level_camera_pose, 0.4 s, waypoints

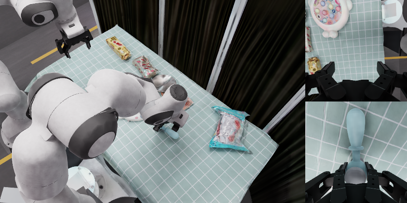R 29 1008 501, -19 98 10, -50 0 -87, 34. L -319 755 726, 0 100 2, -82 2 -57, 85. Camera 1068, 0 85 53, 100 0 0
R507752375481598510450500413034 L420689431500600502418502443085

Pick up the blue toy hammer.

R507755376478597512451500413000
